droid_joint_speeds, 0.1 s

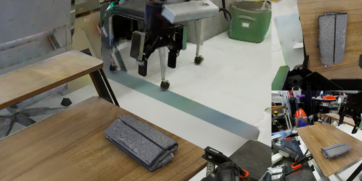R joints -35 16 19 -124 -2 137 -9, 537 -142 203, -2 8 -100, 11 99 8, 88. Camera -50 534 630, 62 -63 -47, -72 -70 0

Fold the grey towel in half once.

[0.02, 0.00, -0.02, 0.00, -0.02, 0.01, 0.02, 0.00]
